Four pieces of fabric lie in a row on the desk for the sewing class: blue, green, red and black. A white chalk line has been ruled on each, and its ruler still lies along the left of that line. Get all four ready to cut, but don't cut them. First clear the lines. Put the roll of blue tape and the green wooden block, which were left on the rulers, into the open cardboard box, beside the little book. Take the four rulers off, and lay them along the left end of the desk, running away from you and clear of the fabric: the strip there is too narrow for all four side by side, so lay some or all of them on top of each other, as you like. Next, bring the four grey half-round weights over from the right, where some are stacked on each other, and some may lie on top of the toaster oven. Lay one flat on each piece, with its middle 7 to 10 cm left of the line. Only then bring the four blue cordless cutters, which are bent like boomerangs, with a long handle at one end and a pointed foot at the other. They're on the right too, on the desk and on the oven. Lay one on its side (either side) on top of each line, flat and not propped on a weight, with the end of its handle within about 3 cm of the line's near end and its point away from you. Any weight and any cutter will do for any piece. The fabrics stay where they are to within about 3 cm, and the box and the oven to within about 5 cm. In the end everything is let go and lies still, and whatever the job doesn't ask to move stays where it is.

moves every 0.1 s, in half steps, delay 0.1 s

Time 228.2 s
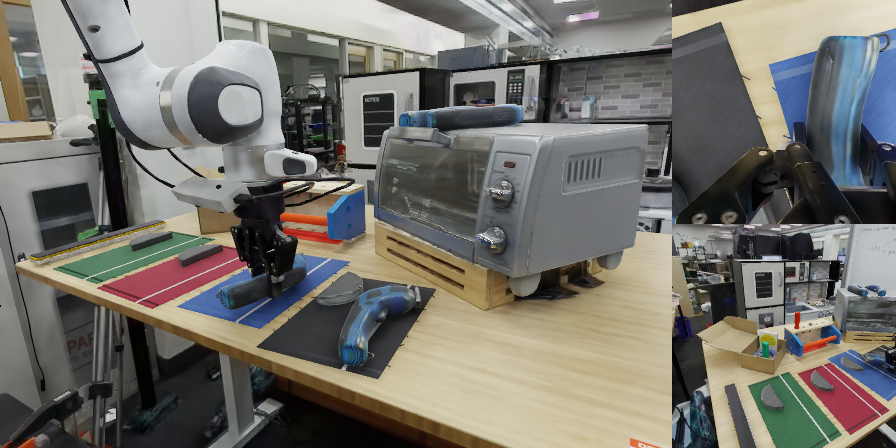C516 R469573402499600499429500571034e429425333

R507508522
R507508522
R507506522
R507506522
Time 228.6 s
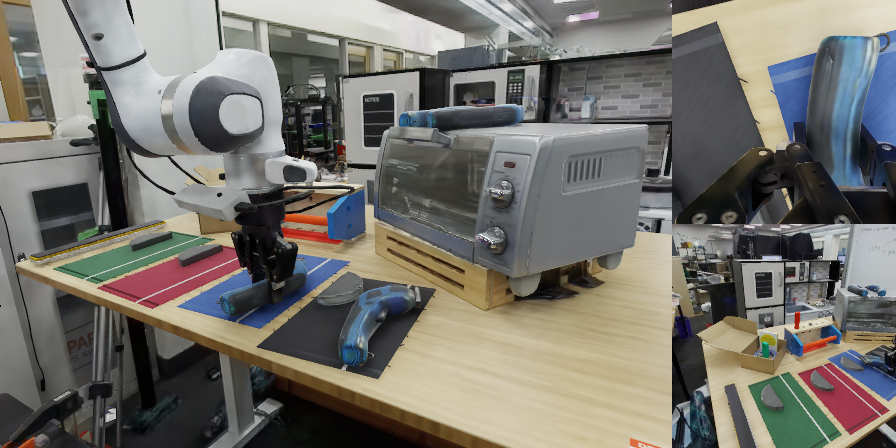C516 R469575402499600499429500571034e430425334

R507502522
R507498522
R507494522
R509492523
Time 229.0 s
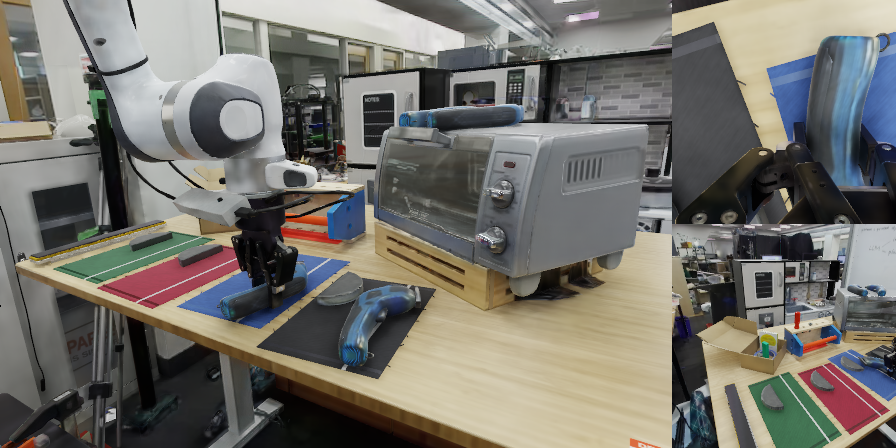C516 R469577402499600499429500571034e431426335

R508492520
R507494517
R506498510
R504502502
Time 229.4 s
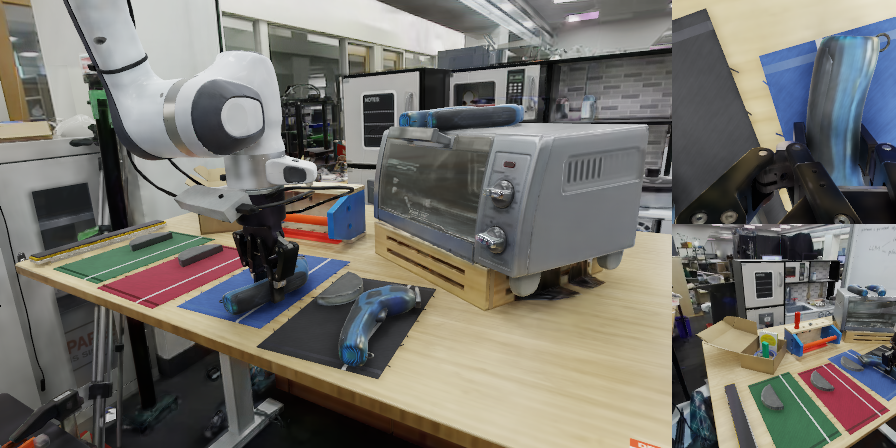C516 R470575405500600500429500571034e431426336

R504502497
R502502496
R502500496
hold
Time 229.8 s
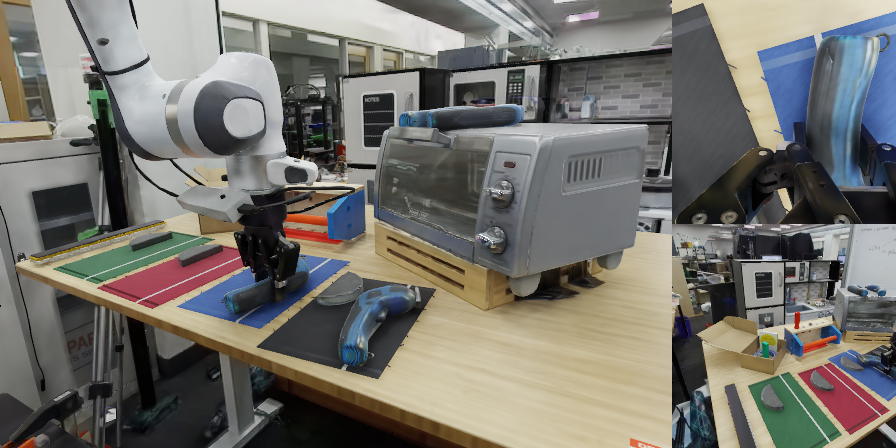C516 R470576405500600500429500571034e431426336

hold
hold
hold
hold
R499498497500498500518
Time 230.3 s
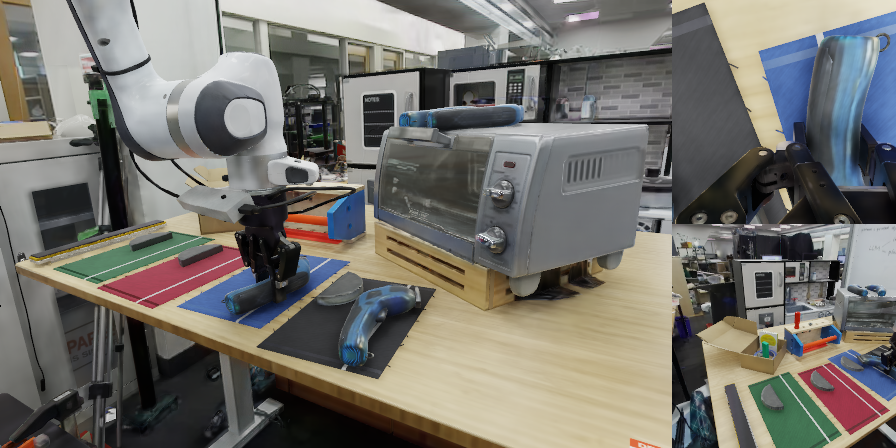C516 R470576405500600500429500571034e431426336

R499498497500498500518
R499498497500498500518
R499500497500498500511
R498500495
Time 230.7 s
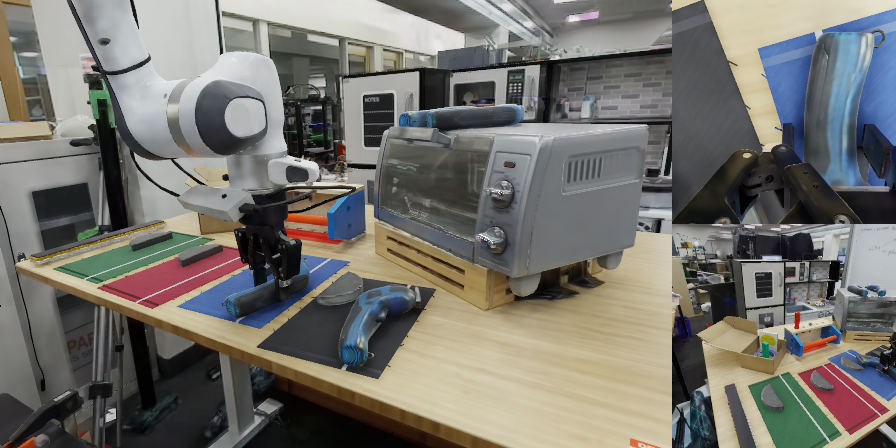C516 R470576406500600500429500571050e431426336

R498500495
R498500495
R498500495
R498500495
R498500495
R497500496
R497500496
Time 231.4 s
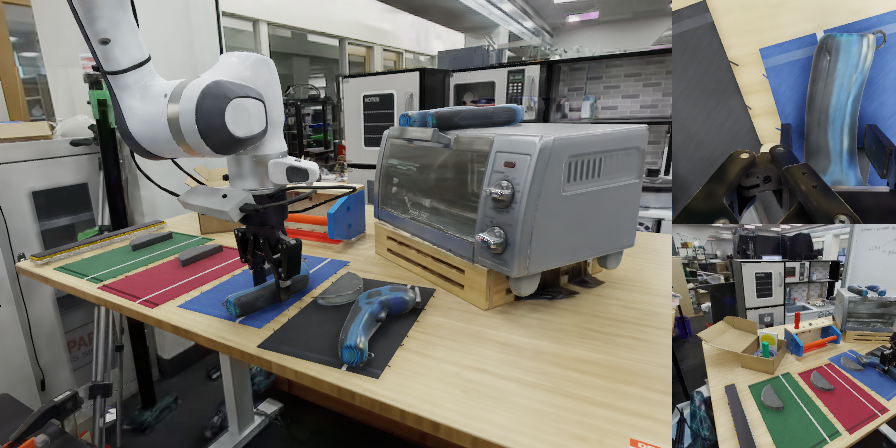C516 R470576405500600500429500570052e431426336

R497470496
R499440497
R502414501500504500500
R504398502500506500500
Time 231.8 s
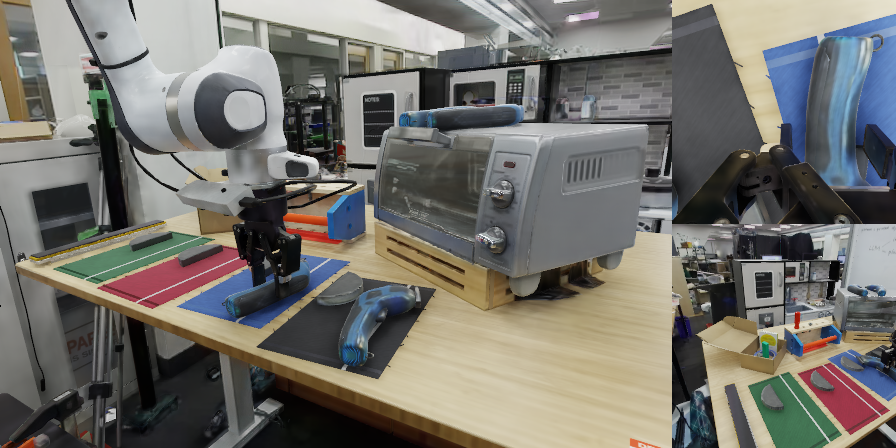C516 R470572405500600499428501570052e430425333

R514396507502510501507
R523398512502514501507
R537408520502518501508
R548418525504520502500
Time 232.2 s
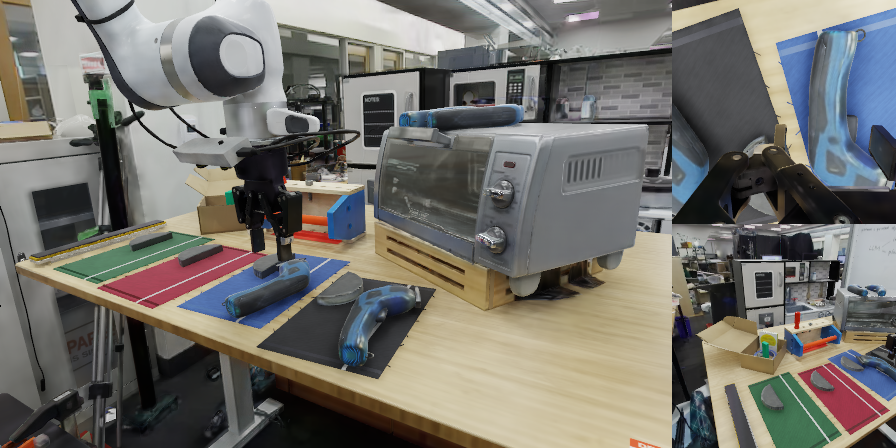C516 R472559404501600499429501571060e424422325

R556428531503522504500
R564434533501524503500
R566438537500526504500
R569440541500526504500
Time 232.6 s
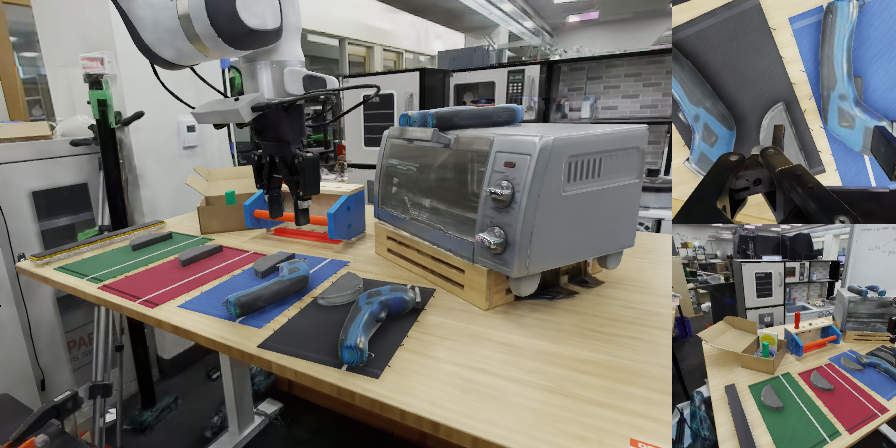C516 R481545406502600499435502576062e423421320

R570444543500526504500
R573448545500526504500
R574452548500526504500
R576452549500526504500
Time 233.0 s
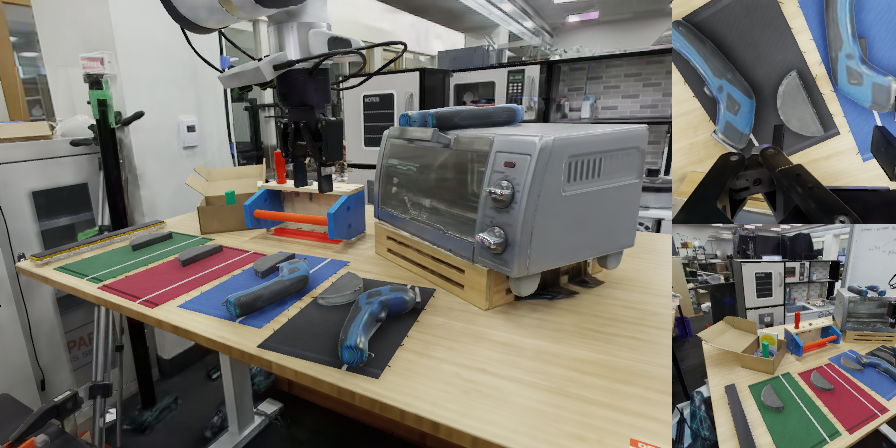C516 R489535408502600499442501581062e424421321

R575454551500526504500
R577452552500526504500
R577454552500528504500
R579454553502528505500
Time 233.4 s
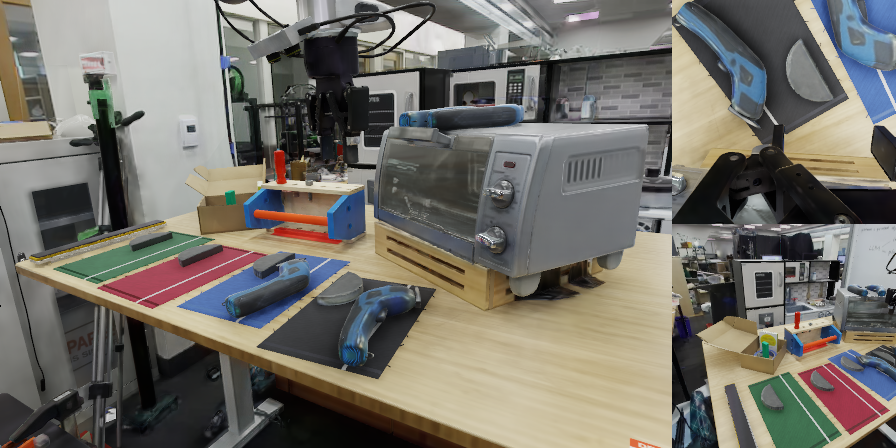C516 R501525412502600499451501587062e427422324

R579454553502528505500
R580456553502526505500
R580456553500526504500
R581458556500526504500
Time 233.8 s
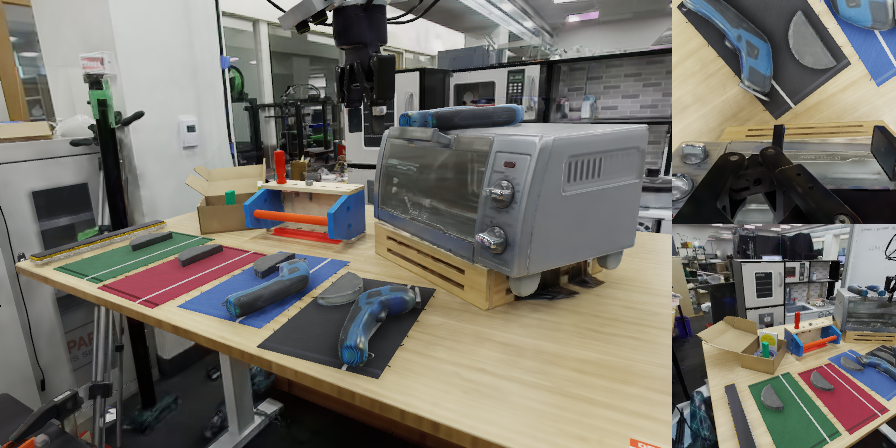C516 R512515415502600499461501592062e432424328

R583460557500526504500
R585464558503524504500
R589470558503524504500
R594474558503524504500
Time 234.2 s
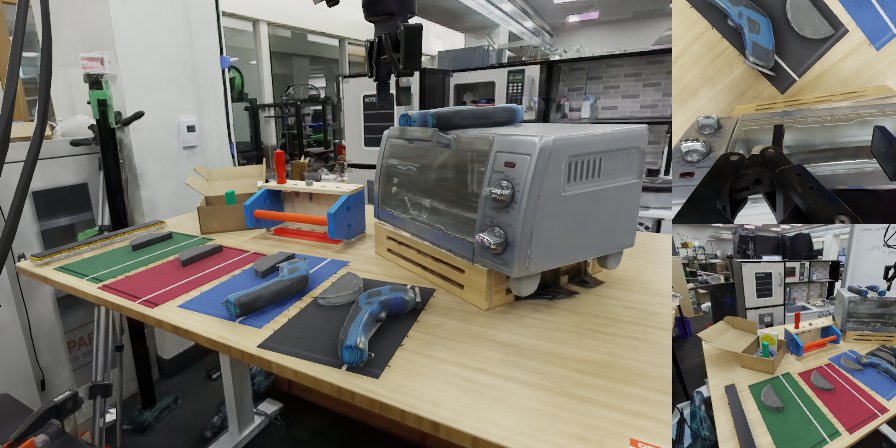C516 R523506418502600499470501595062e438427333

R597482560500524504500
R599488561500522504500
R596498562501520503500
R590508561501518503500
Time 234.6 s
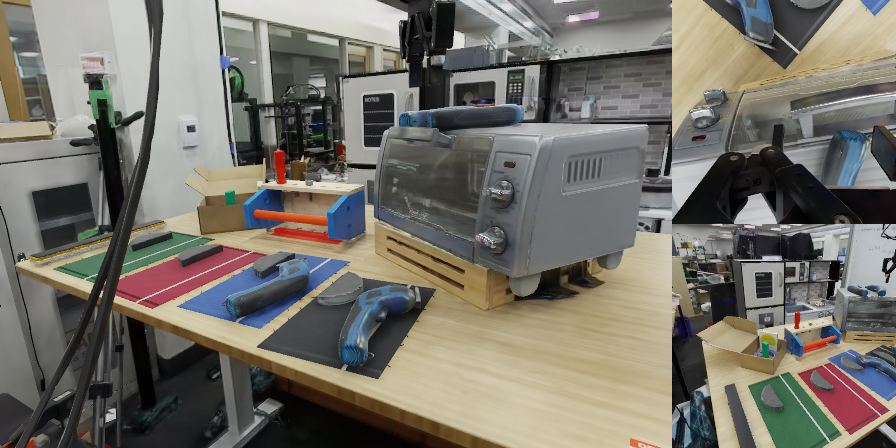C516 R535500421501600499479501598062e446433340

R576512558501514503500
R554516553501512503500
R544516550502510501500
R537516546502508501500
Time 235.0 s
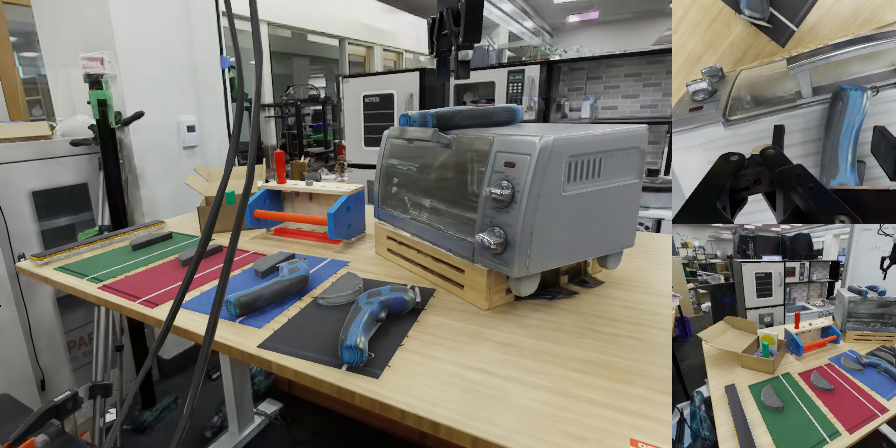C516 R545499424501600499484501599062e454440346

R534514543502508501500
R531516541504508502500
R529518540504508502500
R527518539502508501500
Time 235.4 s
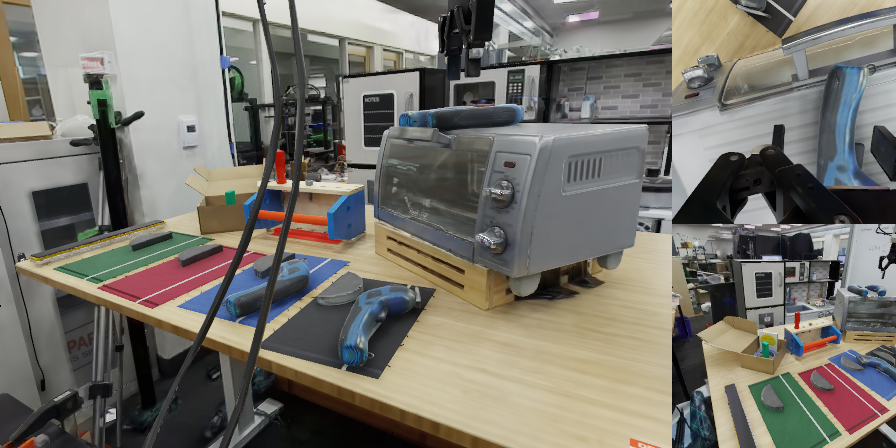C516 R549498425501600499486501599062e459445349

R525520538502508501500
R524520540502506501500
R516522538502506501500
R510522537
